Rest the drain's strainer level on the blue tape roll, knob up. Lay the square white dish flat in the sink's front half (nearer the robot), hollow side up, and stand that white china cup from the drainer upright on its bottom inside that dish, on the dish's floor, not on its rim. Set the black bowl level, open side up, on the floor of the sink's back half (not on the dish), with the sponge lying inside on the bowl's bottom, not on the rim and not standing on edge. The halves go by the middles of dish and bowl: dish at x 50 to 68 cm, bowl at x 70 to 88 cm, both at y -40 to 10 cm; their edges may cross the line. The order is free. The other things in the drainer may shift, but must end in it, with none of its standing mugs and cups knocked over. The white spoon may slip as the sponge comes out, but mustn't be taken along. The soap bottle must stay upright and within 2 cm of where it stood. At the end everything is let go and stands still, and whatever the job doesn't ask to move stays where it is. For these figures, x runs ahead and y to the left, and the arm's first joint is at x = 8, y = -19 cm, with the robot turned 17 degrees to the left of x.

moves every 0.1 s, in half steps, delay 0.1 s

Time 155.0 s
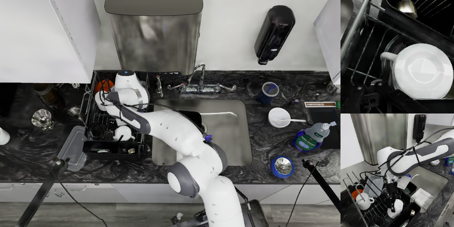C563 R446798369485590459411469466086e528711305

R500506511507498499460
R501506507506498500460
R503506506504498499460
R503506503503500500460
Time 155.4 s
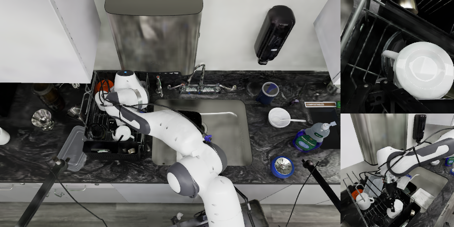C563 R446798371485591461411470465078e528711305

R504506501
R504506499
R504506499
R506506497
